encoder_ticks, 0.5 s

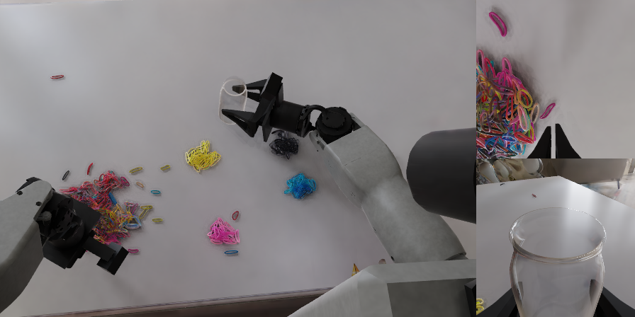R joints -11 -9 27 71 -6 5 42, 597 76 57, 42 89 -18, 90 -43 1, 54. L joints -17 65 -19 -115 -39 1 69, 321 364 46, -1 -3 -100, -85 53 -1, 4. Camera 98 165 938, 39 -10 -92, -7 -99 7
1923,1944,2350,2854,1983,2109,2521,54,1849,2790,1830,734,1610,2054,2839,4

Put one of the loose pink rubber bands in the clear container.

1922,1944,2351,2854,1982,2107,2523,50,1891,2817,1775,742,1532,1857,2810,14
